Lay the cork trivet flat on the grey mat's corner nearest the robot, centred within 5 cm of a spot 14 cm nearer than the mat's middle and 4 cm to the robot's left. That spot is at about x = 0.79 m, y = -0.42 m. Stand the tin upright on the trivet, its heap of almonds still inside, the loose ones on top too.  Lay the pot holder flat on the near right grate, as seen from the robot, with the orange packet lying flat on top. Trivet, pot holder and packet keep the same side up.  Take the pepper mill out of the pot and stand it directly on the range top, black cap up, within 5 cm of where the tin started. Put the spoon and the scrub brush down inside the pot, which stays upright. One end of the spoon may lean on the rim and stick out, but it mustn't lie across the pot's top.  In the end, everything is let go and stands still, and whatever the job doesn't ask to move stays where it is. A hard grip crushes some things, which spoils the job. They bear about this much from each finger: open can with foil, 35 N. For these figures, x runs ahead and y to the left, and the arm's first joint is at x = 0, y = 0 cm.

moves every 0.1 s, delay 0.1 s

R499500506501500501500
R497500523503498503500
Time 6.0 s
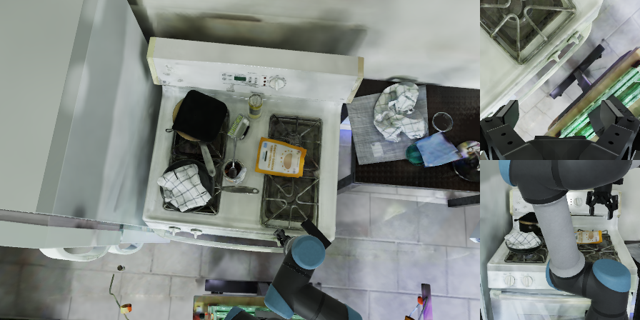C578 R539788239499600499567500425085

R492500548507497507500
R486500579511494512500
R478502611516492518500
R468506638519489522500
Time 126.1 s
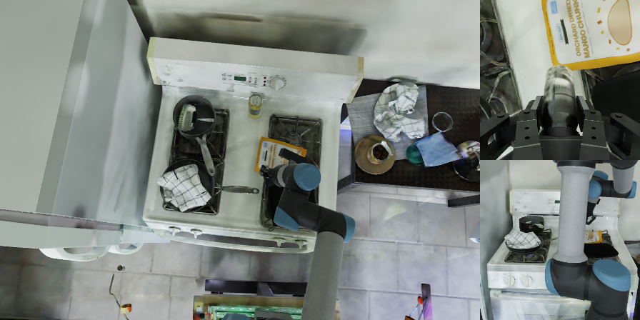C578 R521821306467594510585534461034

R429534526453522503490
R431533519456520500490
R437530512460517497490
R446526507467514496490
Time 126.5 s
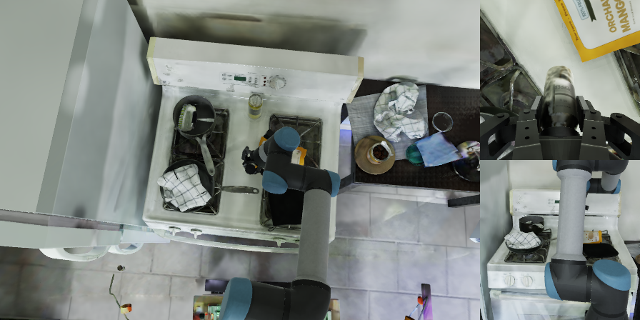C578 R505829312463591481575517437034

R459520503475510496490
R473514501483507497490
R485509499490504498490
R492506499494502499490
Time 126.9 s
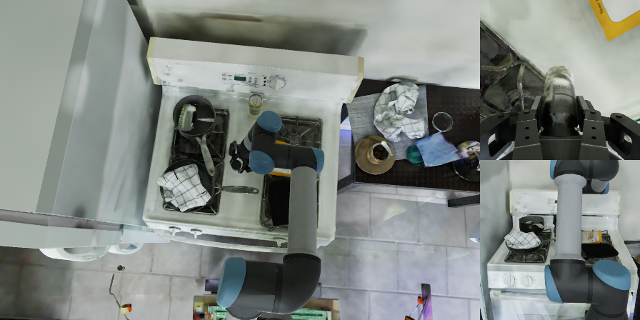C578 R496832313464587468570503429034

R496504498497501499490
R498503498
R499503498
R500503499
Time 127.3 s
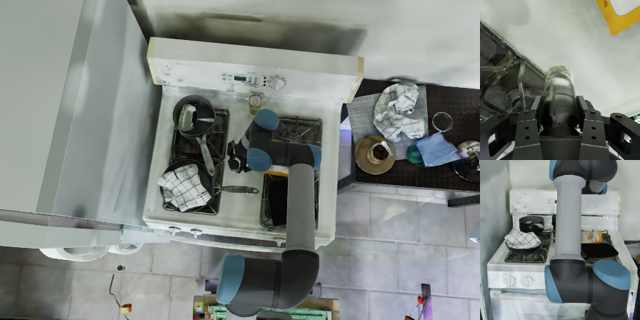C578 R494833313464587466570501428034

R500502499
hold
hold
hold
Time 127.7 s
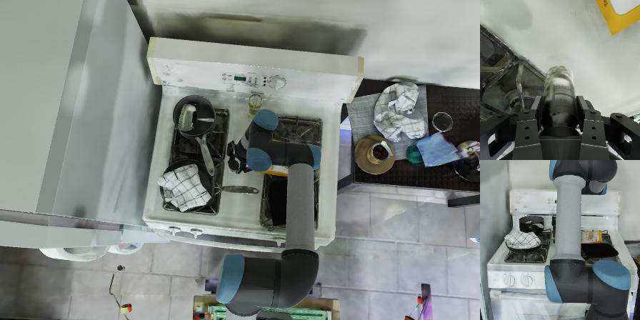C578 R494834313464587465569500428034

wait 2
R500506500
R500512500
R500517500
R500522500
R500524500
R500520500
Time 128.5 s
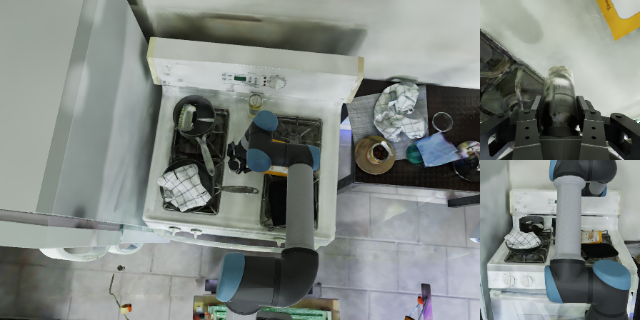C578 R494838313464587465569500428034

R500518500
R500516500
R500513499
R500511499
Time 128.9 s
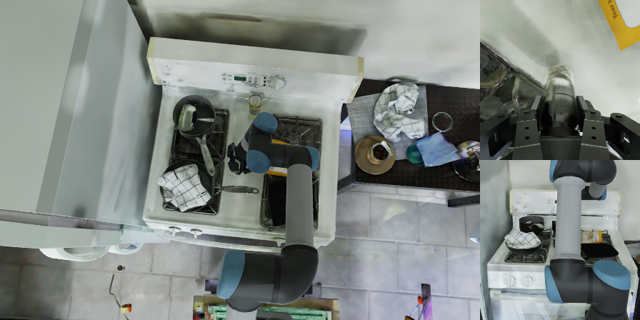C578 R494841313464587465569500428034

R500508499
R500506499
R500504500
R500503500
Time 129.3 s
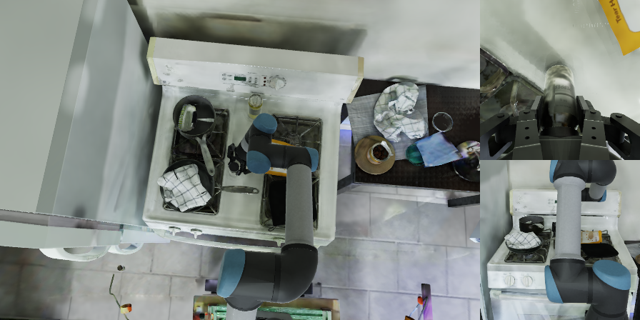C578 R494843313464587465569500428034

R500502500500500500524
R500501500500500500524
R500500500500500500524
R500499500500500500524
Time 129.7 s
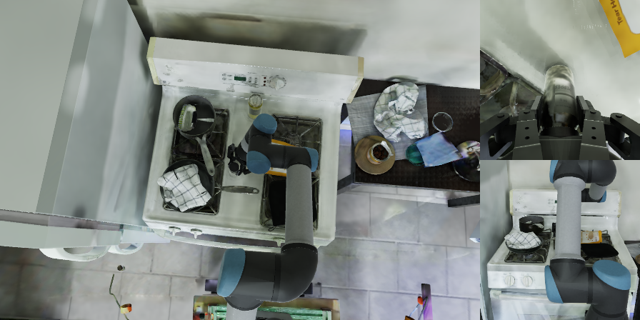C578 R494844313464587465569500428040

R500499500500500500518
hold
hold
hold
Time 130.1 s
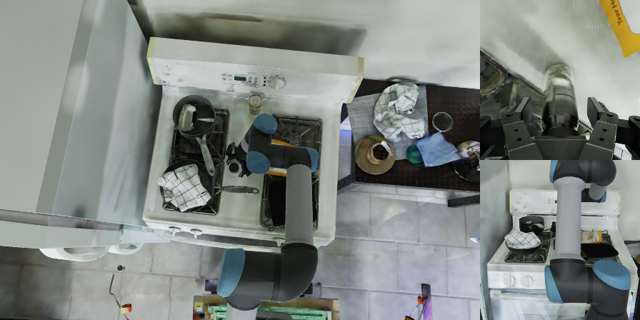C578 R494844313464587465570500428058

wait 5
R506486506
R511472511
R517460516
R521451520
R521461519500495494500
R519473517501490487500
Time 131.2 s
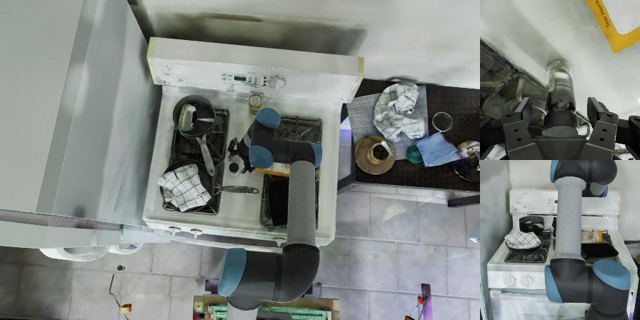C578 R498835317465587465570499428058

R517486515501485481500
R515496514501482477500
R514501514501480475495
R513503514501479474495
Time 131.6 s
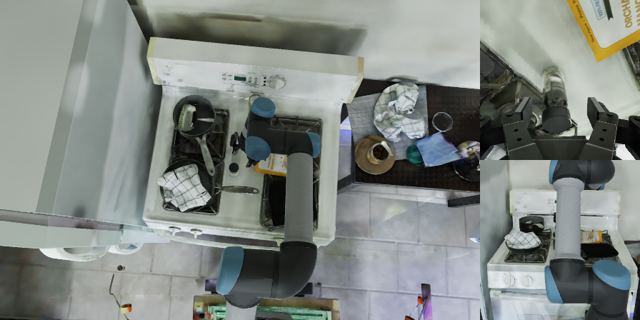C578 R502831320483591462577489437058

R513504514500479473493
R512504514500479473490
R512505514500479473500
R512504514501479474500
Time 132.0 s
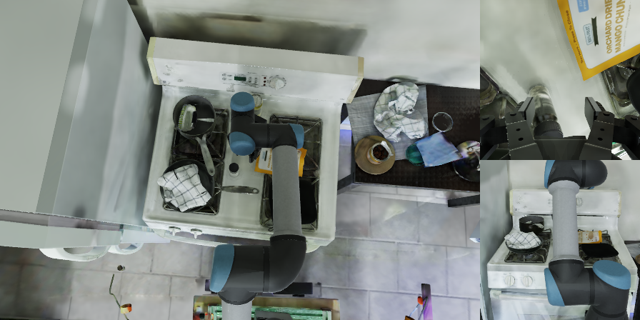C578 R505832323510592462582471452052

R509504511501484480500
R508504510501485481500
R508503510501486482500
R507503510500487483500
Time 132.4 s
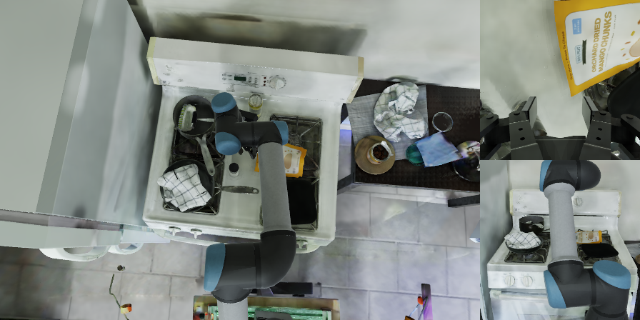C578 R507832325529589465582458462048

R507503510500487483500
R506503509500487484500
R506503509501488485500
R505503508501489487500
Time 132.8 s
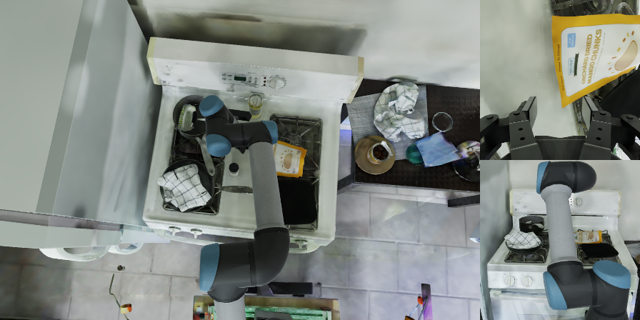C578 R509832328545584469579447471048

R505504507501490488500
R505504506500491489500
R504504506500491489500
R504504505500492490500
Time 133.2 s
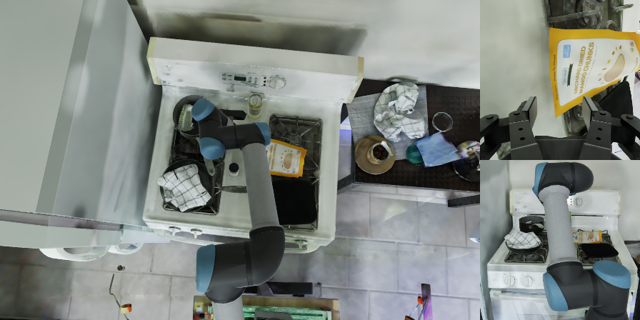C578 R511832330557578475575438477048

R503504505500493491500
R503504504500494492500
R502504503500495494500
R502504503500495494500
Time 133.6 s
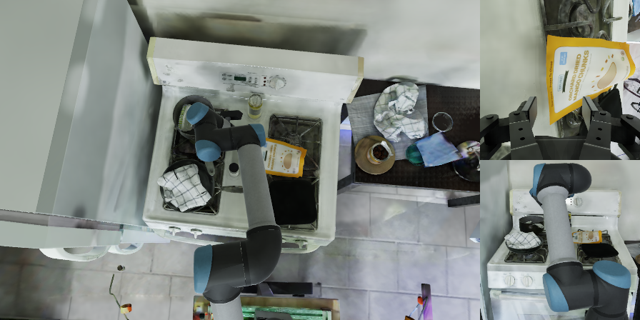C578 R511833331564574479572433481048

R502504503500495494500
R503504503500495493500
R503504503500495493500
R503504503500494493500
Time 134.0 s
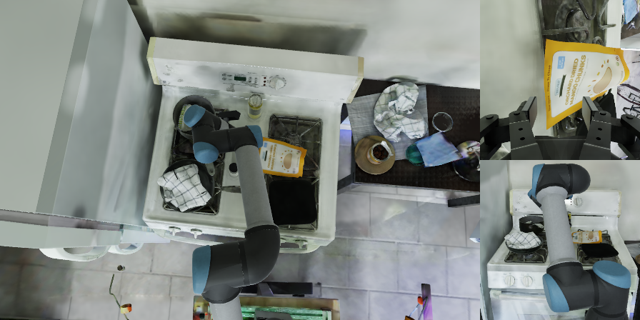C578 R512833331568571481569429484048

R503504503500494493500
R503504504500494493500
R502504504500495493500
R502504503500496495500
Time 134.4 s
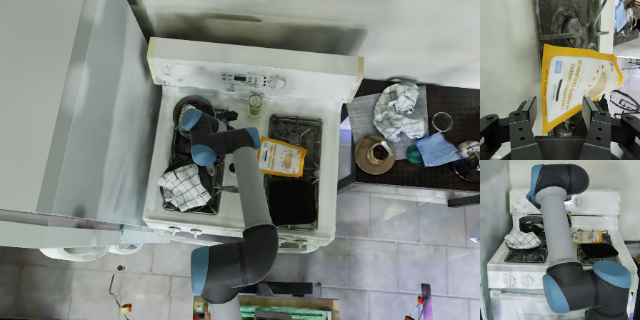C578 R513833332573567485565425487048

R501504502500497496500
R500504501
R500504500
R500504500
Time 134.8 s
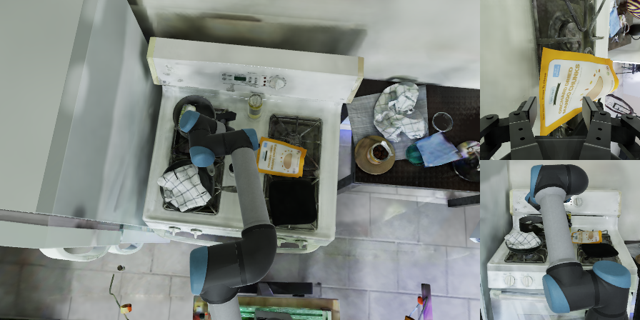C578 R513833333575565487563424488048

R500503499
R500502499
hold
hold
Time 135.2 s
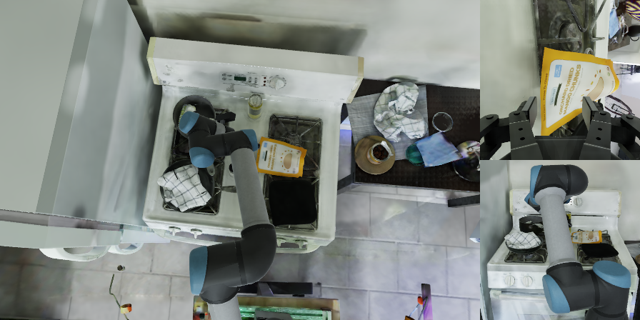C578 R513834333576564487563423489048

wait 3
R503504500
R507509500500501501500
R510514500
R512515500
R514517500
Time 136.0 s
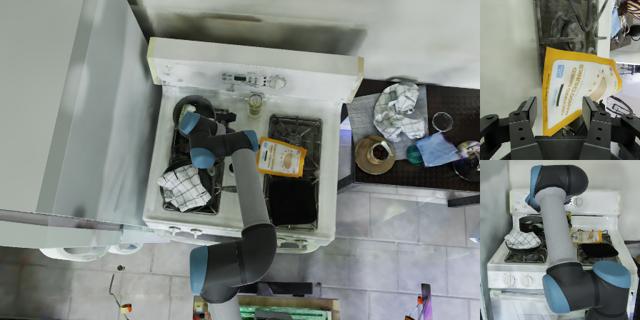C578 R514836333575564487563423489048

R515518499500502500500
R516519499
R516518499
R517517499
